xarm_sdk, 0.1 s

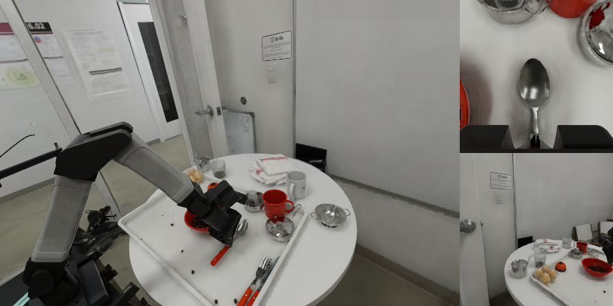R 392 -142 28, 46 3 -89, 9 -100 1, 10. Camera 135 -518 575, 59 68 -44, 69 -70 -15
arm.set_servo_cartesian([392.0, -142.1, 27.8, 179.2, -27.5, 5.7])
arm.set_gripper_position(119)

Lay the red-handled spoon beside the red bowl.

arm.set_servo_cartesian([402.8, -139.5, 20.2, 180.0, -30.1, 7.0])
arm.set_gripper_position(0)
